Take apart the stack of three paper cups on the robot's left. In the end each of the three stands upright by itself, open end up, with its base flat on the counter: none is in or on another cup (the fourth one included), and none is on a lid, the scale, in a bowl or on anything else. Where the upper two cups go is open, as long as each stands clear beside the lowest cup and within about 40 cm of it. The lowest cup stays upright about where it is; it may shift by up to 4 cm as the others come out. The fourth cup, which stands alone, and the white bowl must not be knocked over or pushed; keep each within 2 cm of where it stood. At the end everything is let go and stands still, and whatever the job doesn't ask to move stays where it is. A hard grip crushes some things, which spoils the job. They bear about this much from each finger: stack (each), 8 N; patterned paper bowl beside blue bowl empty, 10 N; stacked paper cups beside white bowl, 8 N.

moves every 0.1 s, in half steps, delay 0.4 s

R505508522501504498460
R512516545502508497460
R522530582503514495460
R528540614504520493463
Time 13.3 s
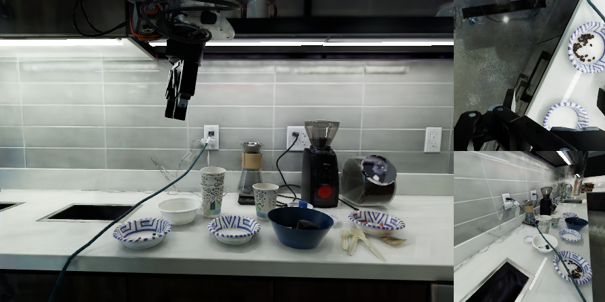C506 R469505376482598499461494592088e386434305

R533546636504524493473
R536548647504526493483
R541548650504528493492
R543548651504528493500
R545548651504528493500
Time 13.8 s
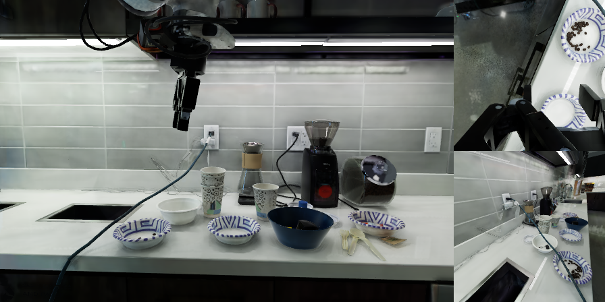C506 R472510388486599501467494594045e391434310

R549548648504530490500
R550548647505530489500
R550546647505532489500
R548544646504528490500
R548542646503524492500
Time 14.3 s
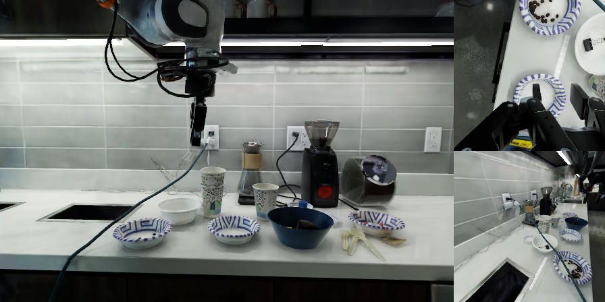C506 R477519412490599506481492598038e403436320

R546538635503522492500
R544534622503520492500
R534522585501514494500
R525510551500508496500
R519500526500506496500
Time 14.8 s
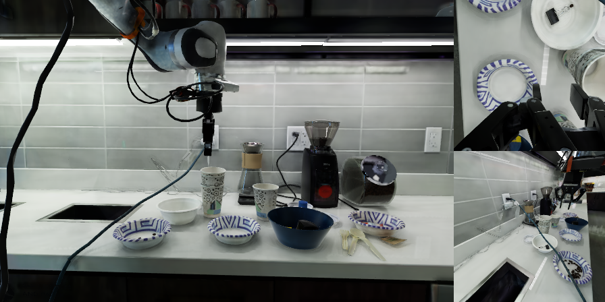C506 R483528437497599510497490600038e415443333

R514492511
R510492504
R506494501
R504498500
hold
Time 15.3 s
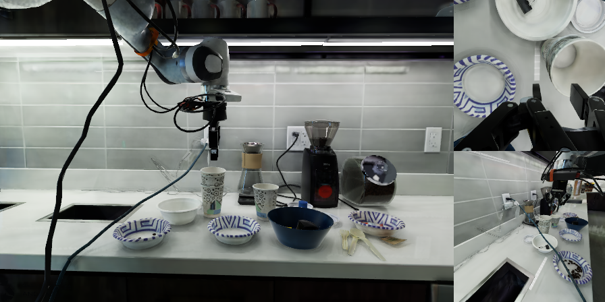C506 R487532449499599511503489599038e422449342

hold
hold
hold
hold
hold
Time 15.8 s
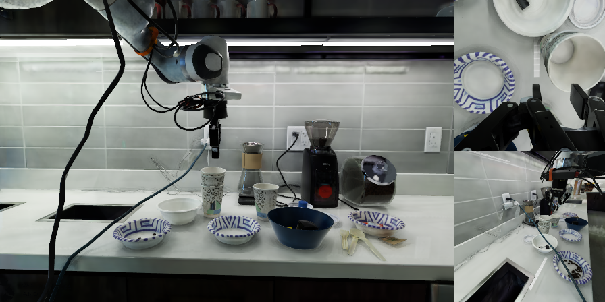C506 R488531450501599511504489599038e422450342

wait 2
R490520501504498500500
R483540504509500501500
R481554504513500498500
R476562504515500498500
R477554502513500501500
R477542500511500502500
R481532500508500503500
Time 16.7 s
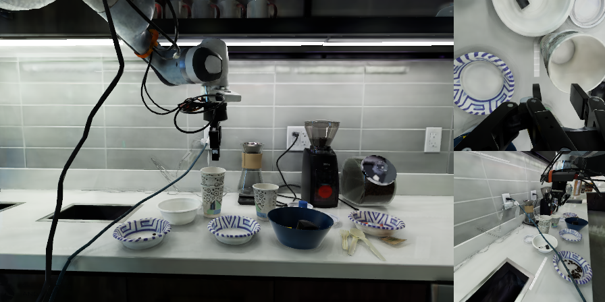C506 R488534450501599511504489599038e422450342

R486528503508500503500
R489520503508500503500
R489514503506500501500
R489508503506500501500
R491504504506500501500
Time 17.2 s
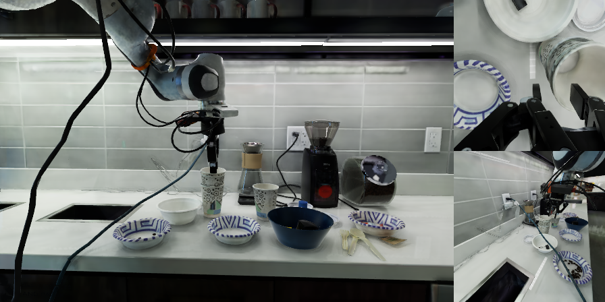C506 R486543451502599515504485599038e422450342

R491502504506500501500
R492502502506500501500
R491502499506500501500
R492500497
R494496494
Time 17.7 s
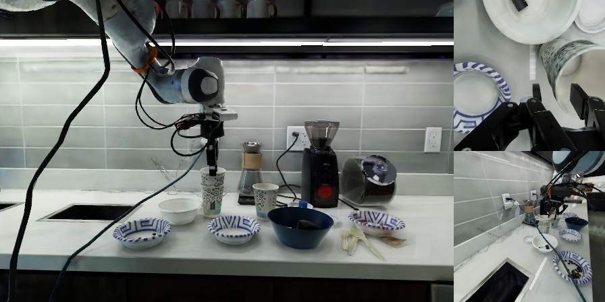C506 R486545451502599515504485599038e422450343

R497492493
R499492494
R500494496
R500498496
hold
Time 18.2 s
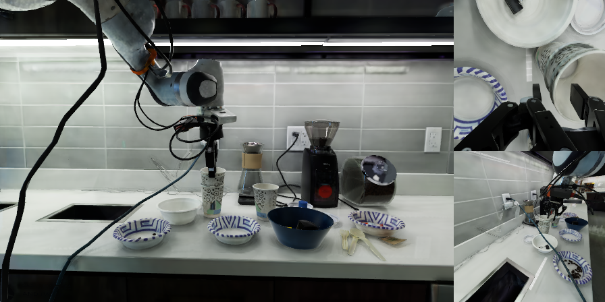C506 R485546452501598517505483598038e422450342

hold
hold
hold
hold
hold
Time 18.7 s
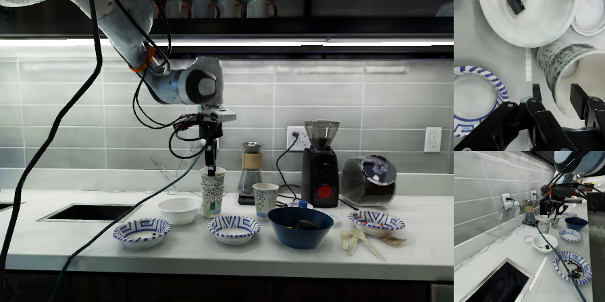C506 R485545451501598518504482598038e422449341

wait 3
R501500503500500500462
R501500503500500500462
R501500503500500500465
R501500503500500500475
R501500503500500500484
R502500504500500500495
R503500502
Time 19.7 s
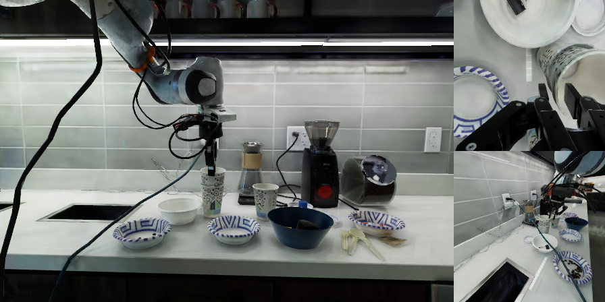C506 R485545451501598518504482598020e422449341

R503500502
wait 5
R501480498
R499458494
R497434489
R493418481502500501496
R488398469513498501496
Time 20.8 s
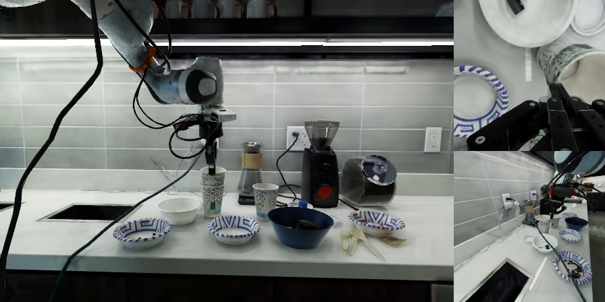C506 R485545451501598518504482598004e422449341

R488386459523498500496
R486376447531498500496
R484372438536500499496
R481386439534500498496
R479404442530500497496
